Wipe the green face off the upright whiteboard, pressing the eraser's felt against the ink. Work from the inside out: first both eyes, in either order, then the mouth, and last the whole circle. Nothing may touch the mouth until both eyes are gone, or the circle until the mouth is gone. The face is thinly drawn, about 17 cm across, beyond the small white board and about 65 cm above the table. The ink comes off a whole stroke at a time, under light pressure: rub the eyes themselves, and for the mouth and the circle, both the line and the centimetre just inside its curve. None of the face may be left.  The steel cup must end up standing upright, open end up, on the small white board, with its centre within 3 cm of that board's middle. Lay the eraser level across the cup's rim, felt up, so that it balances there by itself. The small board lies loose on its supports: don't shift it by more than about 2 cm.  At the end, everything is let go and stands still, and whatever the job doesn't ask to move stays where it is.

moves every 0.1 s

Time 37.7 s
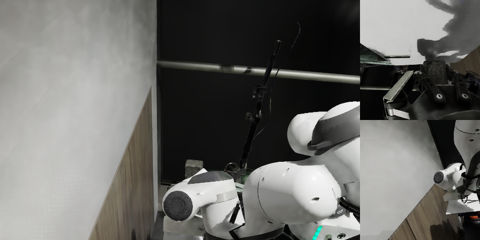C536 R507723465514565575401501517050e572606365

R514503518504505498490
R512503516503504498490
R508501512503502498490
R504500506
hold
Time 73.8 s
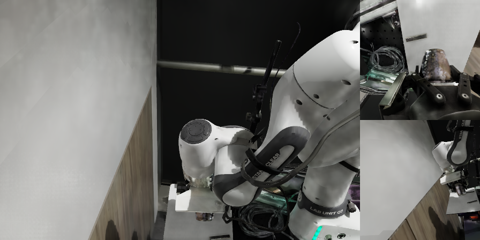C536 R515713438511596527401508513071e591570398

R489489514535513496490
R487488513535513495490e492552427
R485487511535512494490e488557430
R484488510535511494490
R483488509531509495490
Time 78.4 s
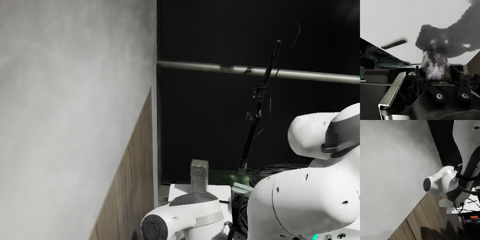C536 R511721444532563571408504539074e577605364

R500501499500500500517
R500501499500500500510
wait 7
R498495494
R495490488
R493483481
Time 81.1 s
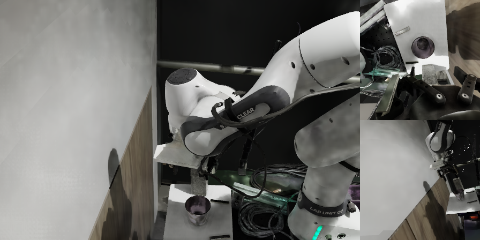C536 R505693450506600505404505529088e594569401

R519504542465498508500
R520508543464498507500
R520513541463498507500
R516516538462498507500
R511521530462498508500
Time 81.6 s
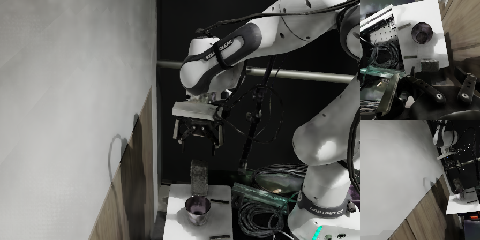C536 R510692470494594467404503526088e587563425

R508525523461497508500
R506528515461497508500
R505530509460497508500
R504530504463497507500
R504530500465496506500
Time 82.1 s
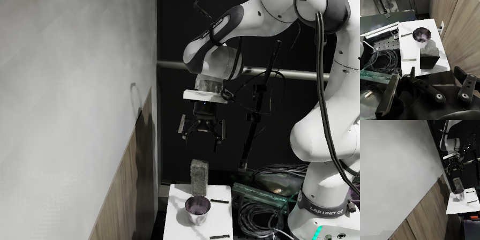C536 R512698480485573433403502524088e581567458

R504527495471496504500
R505524492477496503500
R506520487484496500500e490525540
R508515482489495499500e491516523
R509510482493495498500
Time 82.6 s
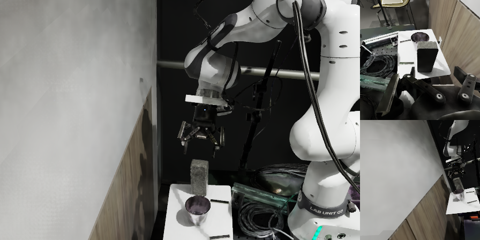C536 R511705481482557420403501523088e578576477

R509506482495496497500
R509505484495496497500
R510504485495497497500
R511505486495497496500
R512505486495497496500
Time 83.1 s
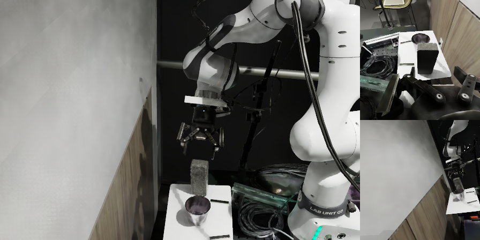C536 R511705479483555418402501521088e577577478

R510506488496498497500
R508506491498498497500
R506504494
R504502496
R502500498
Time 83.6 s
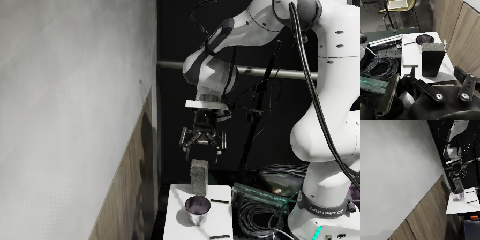C536 R513707477486553416402504519088e577578479

hold
hold
hold
hold
hold
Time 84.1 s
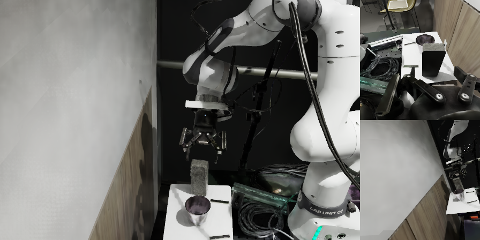C536 R513707477486553417402505519088e577578479

hold
hold
hold
hold
hold
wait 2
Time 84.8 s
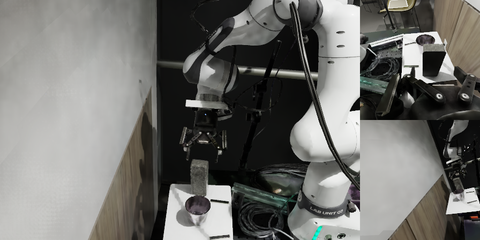C536 R513706476486554417402505519088e577577478

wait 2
R499502498
R498504496
R498504495
R498506494
R497506493
R497506494
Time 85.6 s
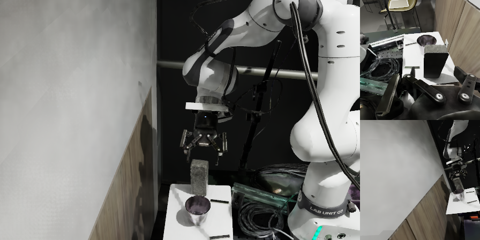C536 R514707474488554417402506518088e576577478

R496506493
R495506493
R495505494
R494505494
R493506493500502502500
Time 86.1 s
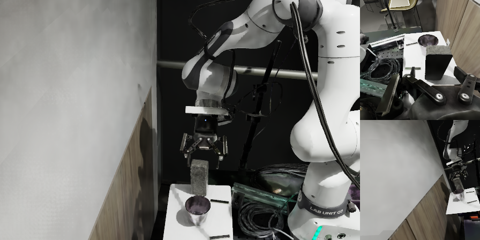C536 R514709472489554417402506518088e576577478

R493505494499503502500
R493506493499502502500
R493506493499502502500
R493506494500502502500
R492507494500502502500
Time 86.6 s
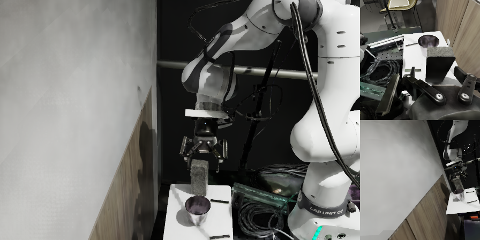C536 R514710469488554417402507518088e576577477

R492507493500502502500
R492506494499502503500
R493505496499502503500
R493504498499502503500
R493504500499502503500
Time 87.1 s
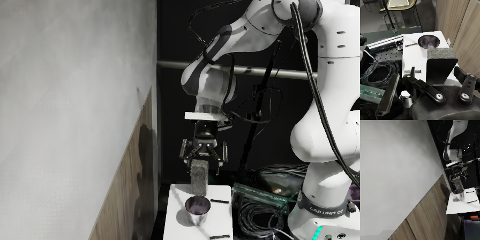C536 R513711467488555417402507518088e575577477

R493503500499502503500
R493503500499502503500
R494503500
R496503500
R498503500
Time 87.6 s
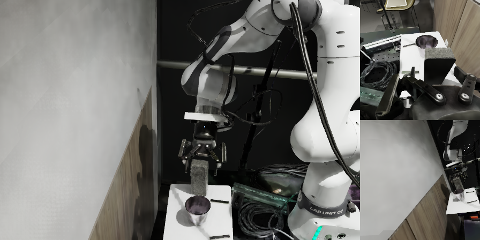C536 R512712467486554417402505520088e575578478

R499501500
hold
R499499502
R499499502
R499499502
R499499502
R499499502
hold
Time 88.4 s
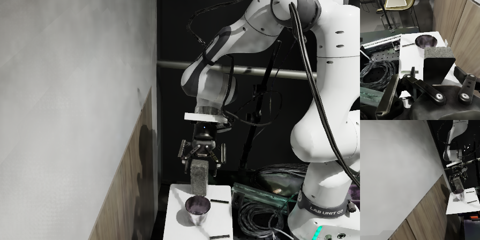C536 R512712467485554417402504520088e575578478

hold
hold
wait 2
R501499499500499500460
R501499499500499500460
R501499499500499500460
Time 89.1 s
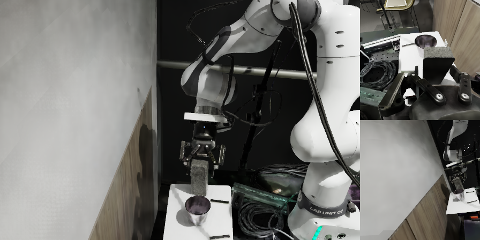C536 R511712468485554417402504520069e575578478

R501500499500500500460
R501500500500500500460
R501500500500500500460
R501500500500500500460
R501500500500500500460
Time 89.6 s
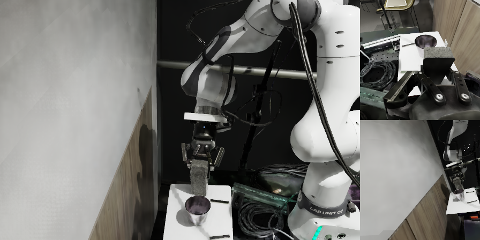C536 R511712468485554417402504520050e575578478

R501500500500500500460
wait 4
R501493499
R501486499
R501483496503499499490
R502480493505500499490
R504478485513500497490
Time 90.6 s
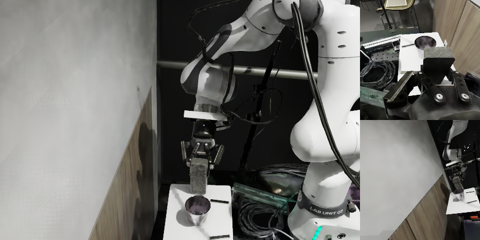C536 R511710467486555418402503519050e576576474

R507476476520501496490
R509475468529502495490
R512475463535503493490
R515474461540503493490
R518475463542504493490
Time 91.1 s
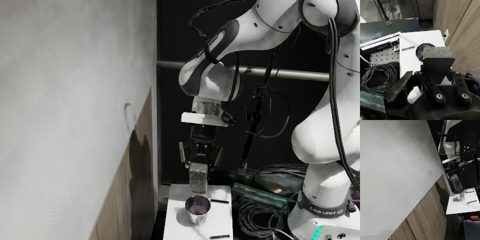C536 R510702455488576436402501519050e581565446

R517479472544504493490
R515483482544505493490
R509489490543505493490
R505496494541506493490
R500501497540505492490
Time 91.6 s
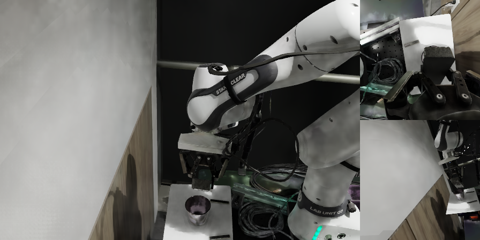C536 R513700445497598479402502522050e595567405

R498503498538505491490
R495503497537504491490
R492503496537503491490
R488502497536503492490
R485501496535502492490
